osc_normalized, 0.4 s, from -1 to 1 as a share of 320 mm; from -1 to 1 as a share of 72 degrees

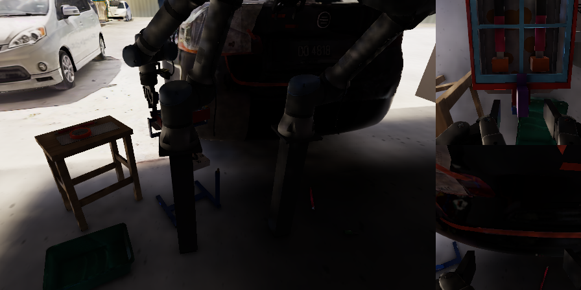R 381 -311 1031, 49 -1 -87, -1 -100 1, 88. L 271 353 665, 0 0 -100, -93 -37 0, 47. Camera -888 276 1096, 85 -18 -49, -20 -98 0

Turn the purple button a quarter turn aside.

[0.000, 0.000, 0.000, 0.000, 0.000, 0.000, -1.00, -0.005, 0.001, -0.045, 0.003, 0.000, -0.001, 0.37]
